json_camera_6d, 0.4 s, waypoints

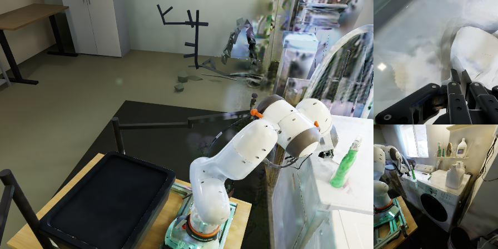R 722 154 1328, 53 60 61, 62 -75 20, 8. Camera 948, 0 -80 -59
{"arm": {"position": [0.722, 0.154, 1.328], "rotation": [-0.578, -0.272, 0.770, 0.624, -0.755, 0.202], "gripper": 0.008}}

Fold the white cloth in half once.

{"arm": {"position": [0.721, 0.154, 1.326], "rotation": [-0.577, -0.269, 0.771, 0.624, -0.754, 0.204], "gripper": 0.000}}
